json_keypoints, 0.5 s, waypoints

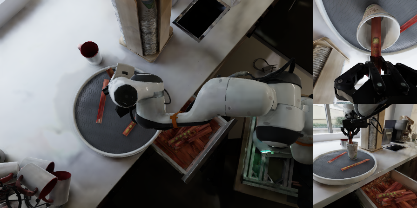R 776 -17 171, 35 -36 -86, 69 73 -3, 17. Camera 524 262 1131, 6 -23 -97, -97 -26 0
{"arm": {"points": [734.0, 26.6, 275.2, 763.2, -30.3, 172.0, 788.4, -3.5, 171.0]}}

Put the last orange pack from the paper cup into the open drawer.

{"arm": {"points": [736.5, 26.0, 273.0, 771.5, -24.8, 169.6, 785.2, -10.3, 169.1]}}
